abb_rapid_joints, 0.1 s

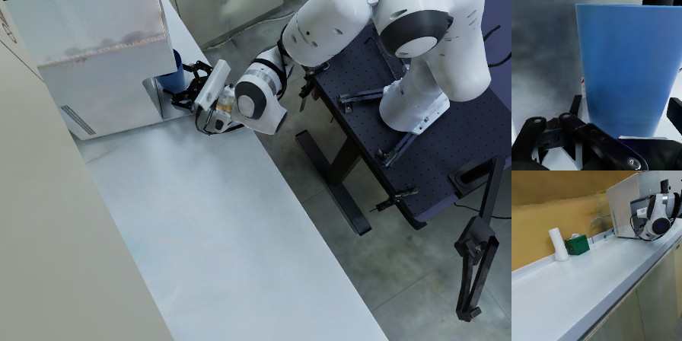R joints -12 26 -9 -126 -137 122 -17, 592 -370 83, 54 -83 -12, -84 -55 1, 88. Camera 674 239 1082, -14 -25 -96, -86 50 0
MoveAbsJ [-12.4,25.7,-9.2,-126.0,-137.2,121.6,-16.9], vmax, fine, tool0;
g_MoveTo 87.6;

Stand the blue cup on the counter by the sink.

MoveAbsJ [-12.3,26.7,-9.4,-124.8,-137.3,122.1,-17.0], vmax, fine, tool0;
g_MoveTo 87.4;
